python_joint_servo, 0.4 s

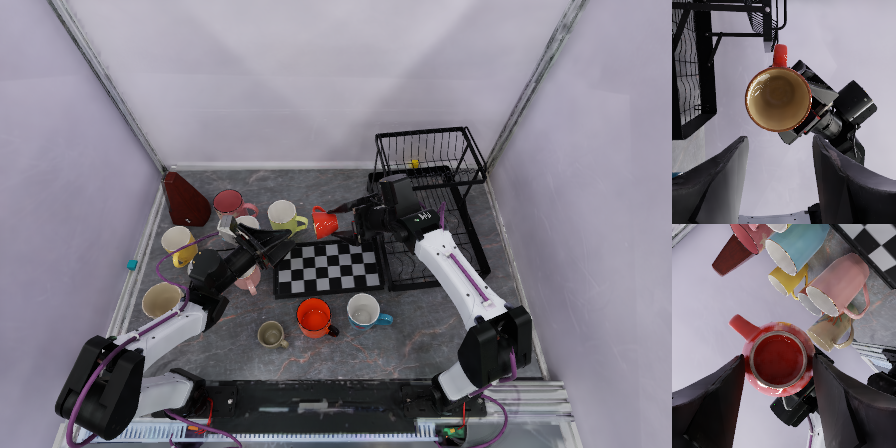R joints 21 92 83 -35 -27 95, 363 -41 260, 43 66 -62, -70 -19 -69, 52. L joints -22 75 30 49 23 -93, 324 75 252, 72 -69 5, 0 7 100, 48. Camera -94 -40 981, 53 0 -85, 0 -100 0
right.servo_j([0.372, 1.611, 1.452, -0.609, -0.467, 1.666])
right.gripper.move(0.052)
left.servo_j([-0.376, 1.317, 0.520, 0.847, 0.398, -1.627])
left.gripper.move(0.048)

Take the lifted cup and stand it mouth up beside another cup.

right.servo_j([0.379, 1.549, 1.432, -0.591, -0.509, 1.668])
right.gripper.move(0.028)
